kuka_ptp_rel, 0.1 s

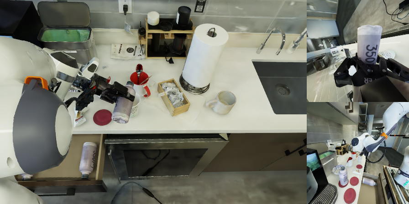R joints -9 6 19 -131 -58 103 56, 472 -128 375, -9 -84 -54, 20 52 -83, 65. Camera 13 -203 1047, 56 -3 -82, 2 -100 5

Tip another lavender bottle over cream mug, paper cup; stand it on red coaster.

PTP_REL {A1 0.56, A2 -1.76, A3 0.98, A4 -2.43, A5 -2.34, A6 1.54, A7 7.10}
GRIP(25.0)
